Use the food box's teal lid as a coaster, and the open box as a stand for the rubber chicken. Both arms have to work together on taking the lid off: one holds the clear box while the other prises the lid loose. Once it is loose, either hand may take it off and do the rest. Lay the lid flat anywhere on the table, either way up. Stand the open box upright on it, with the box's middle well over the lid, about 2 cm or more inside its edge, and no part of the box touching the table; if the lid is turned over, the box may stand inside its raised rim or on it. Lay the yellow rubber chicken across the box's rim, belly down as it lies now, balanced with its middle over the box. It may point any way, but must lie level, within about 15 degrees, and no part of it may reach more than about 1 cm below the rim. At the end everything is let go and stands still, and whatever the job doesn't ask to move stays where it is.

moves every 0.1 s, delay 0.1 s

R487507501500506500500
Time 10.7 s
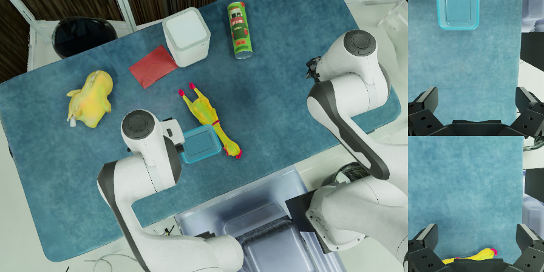C577 R583780351498600503533503406085e625698238 L466784301500600497536498407085e509699193

R473513502499512500500
R466517502499512500500
R468516503500512500500
R470513504500514501500
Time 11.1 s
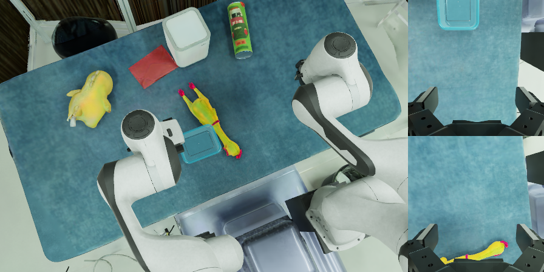C577 R573785351498600502518502402085e621696243 L466784301500600497536498407085e509699193

R470513503500513500500
R468515504499512500500
R468515503499513500500
R470514502499512500500
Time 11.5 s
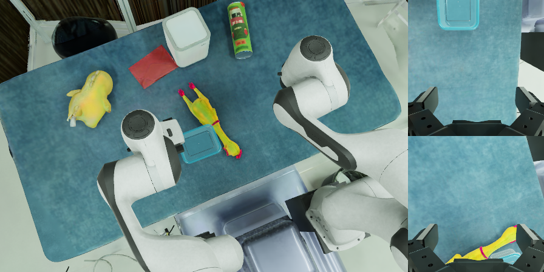C577 R560791352498600502498501400085e616693250 L466784301500600497536498407085e509699193

R470514503500512500500
R469514504500514500500
R470515504500513500500
R469515504499512500500
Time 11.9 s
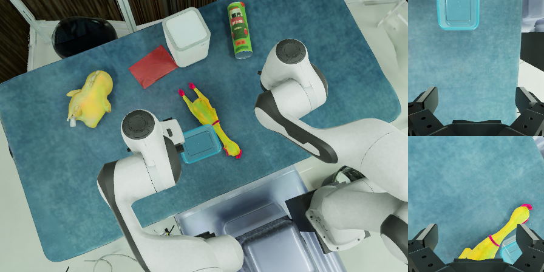C577 R548797353499600501479501402085e611691259 L466784301500600497536498407085e509699193

R469515504500513500500
R469514503500513500500
R469515503500513499500
R470515504500513499500
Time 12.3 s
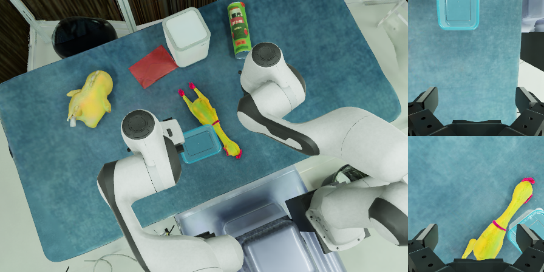C577 R535803353499600501461500408085e604691269 L466784301500600497536498407085e509699193

R470514505500512500500
R470515503500512500500
R471516503500513499500
R470516503500513499500
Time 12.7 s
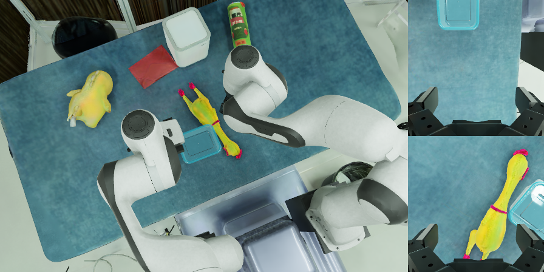C577 R523809354499600500445500417085e599692280 L466784301500600497536498407085e509699193

R470518504500513500500
R473518503500512500500
R475518501500511500500
R484512501500507500500
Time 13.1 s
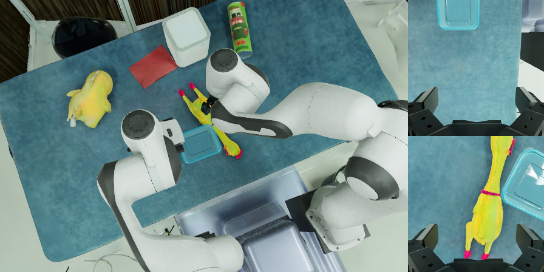C577 R512817355499600500430499429085e594695291 L466784301500600497536498407085e509699193

R489510502500506499500
R490510502500506499500
R488512500500505499500
R490510501500505500500
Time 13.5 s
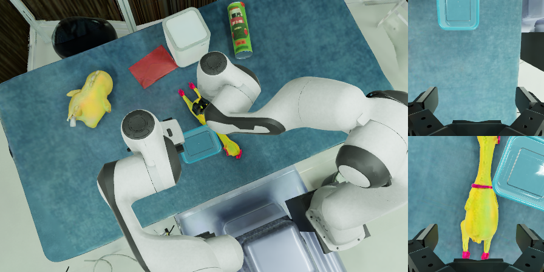C577 R506822354500600499424500435085e590697297 L466784301500600497536498407085e509699193

R494506502501504500500
R494506501501503500500
R494507500500503500500
R494506501500503500500
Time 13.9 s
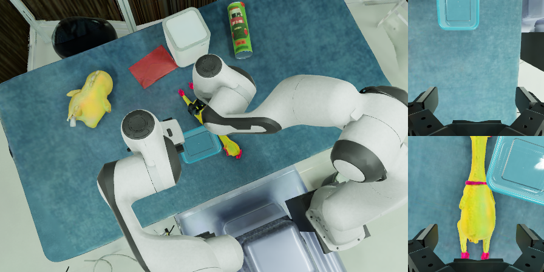C577 R504825354500600500420500440085e588699300 L466784301500600497536498407085e509699193

R494505502500503500500e491503500
R495505501e491502497
R496503499
hold
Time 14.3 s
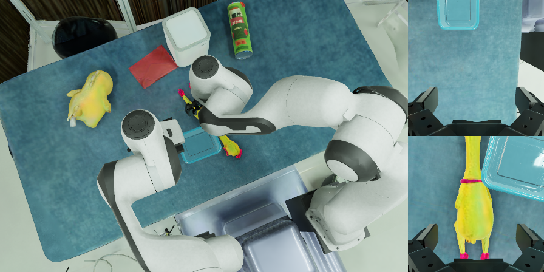C577 R502827354500600500418500442085e586700300 L466784301500600497536498407085e509699193

R501500503
hold
hold
hold
